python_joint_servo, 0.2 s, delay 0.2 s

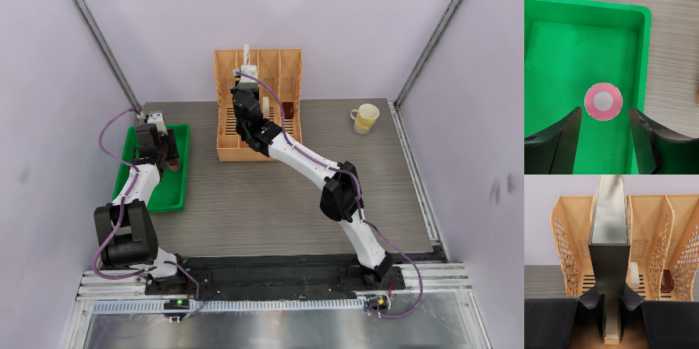R joints 47 132 127 4 47 1, 525 76 318, 100 0 -2, 0 -100 -1, 9. L joints 8 86 56 -3 -2 0, 423 368 150, 82 14 -56, 16 -99 -1, 48. Camera -168 37 972, 50 0 -86, -2 -100 -1
right.servo_j([0.825, 2.308, 2.223, 0.063, 0.825, 0.026])
right.gripper.move(0.009)
left.servo_j([0.136, 1.509, 0.975, -0.059, -0.030, 0.005])
left.gripper.move(0.048)

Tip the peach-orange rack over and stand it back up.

right.servo_j([0.867, 2.136, 1.918, 0.138, 0.860, 0.025])
right.gripper.move(0.000)
left.servo_j([-0.001, 1.493, 1.109, -0.182, -0.124, -0.039])
left.gripper.move(0.046)
